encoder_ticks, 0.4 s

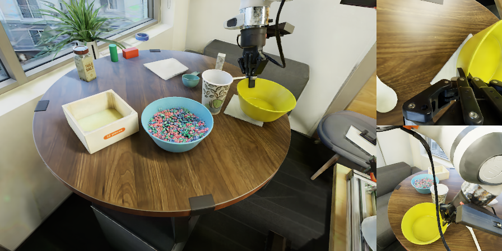R joints -13 18 -7 -97 11 93 -73, 521 -130 58, -32 27 -91, -70 58 42, 4. Camera 409 500 391, 34 -66 -67, -85 -53 9
1905,2251,1973,939,2170,3101,1215,4

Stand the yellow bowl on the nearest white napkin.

1905,2251,1973,939,2170,3101,1216,31
